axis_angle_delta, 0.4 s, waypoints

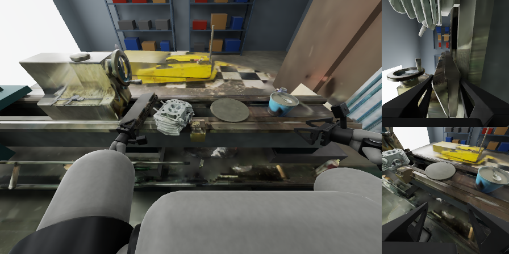R 435 -400 139, 79 45 -42, 50 -87 0, 86. L 548 353 39, 97 -25 0, 0 0 -100, 52. Base. Camera 64 59 518, 70 0 -72, 0 -100 0

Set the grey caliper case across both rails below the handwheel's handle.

right position: 0.0 0.0 0.0; rotation: -0.75 -0.51 0.42 0.1; gripper: 8.6
left position: 0.2 0.1 0.0; rotation: 0.81 -0.56 0.17 0.2; gripper: 1.1
base: 0.0 0.0 0.0
